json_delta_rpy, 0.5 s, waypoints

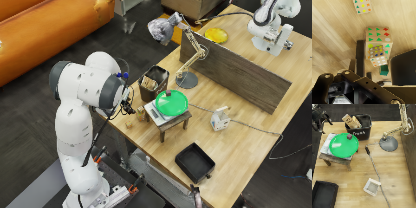R 448 153 129, 39 -23 -89, 51 86 0, 87. Camera -133 -480 1295, 47 37 -80, 62 -78 0

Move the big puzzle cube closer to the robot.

{"arm": {"position": {"x": 35.8, "y": -20.3, "z": -86.1}, "rotation": {"roll": 0.3, "pitch": 0.1, "yaw": -0.1}}}
